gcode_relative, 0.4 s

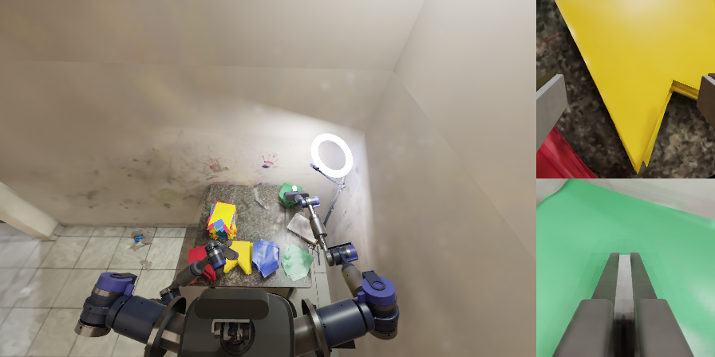R 843 -259 53, 75 9 -65, 12 -99 0, 0. L 356 133 132, 29 -11 -95, -44 -90 -3, 68. Camera -96 -66 1356, 63 -1 -78, 1 -100 2

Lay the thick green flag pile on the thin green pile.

T1 G91 G1 X-10.1 Y5.1 Z-3.7 A0.2 B0.9 C0.4 S0.0
T2 G91 G1 X0.0 Y0.0 Z0.0 A0.0 B0.0 C0.0 S67.3
